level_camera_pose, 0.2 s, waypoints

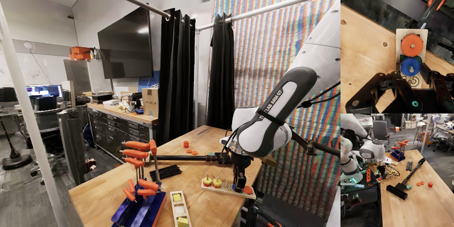R 274 446 495, 0 100 0, -28 0 -96, 36. Camera 474, -1 24 97, 100 2 0
R569611374500600500472500404036

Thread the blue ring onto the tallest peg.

R568608373500600500472500404000
